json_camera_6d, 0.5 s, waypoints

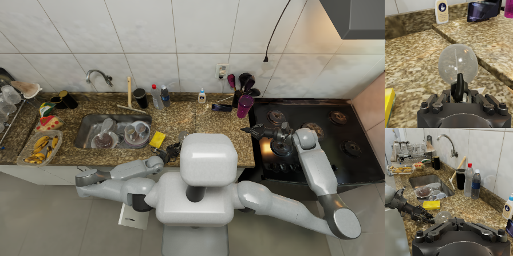R 269 7 1064, -81 -12 57, 43 -78 45, 0. L -87 119 1374, 45 -37 81, 85 46 -26, 33. Camera 1275, -1 -50 -87
{"right": {"position": [0.269, 0.007, 1.064], "rotation": [-0.390, -0.612, -0.688, 0.434, -0.781, 0.449], "gripper": 0.000}, "left": {"position": [-0.087, 0.119, 1.374], "rotation": [0.277, -0.805, -0.524, 0.848, 0.462, -0.261], "gripper": 0.033}}

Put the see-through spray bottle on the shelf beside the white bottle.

{"right": {"position": [0.269, 0.007, 1.064], "rotation": [-0.391, -0.612, -0.687, 0.436, -0.781, 0.447], "gripper": 0.000}, "left": {"position": [-0.162, 0.094, 1.332], "rotation": [0.450, -0.581, -0.678, 0.712, 0.692, -0.121], "gripper": 0.000}}
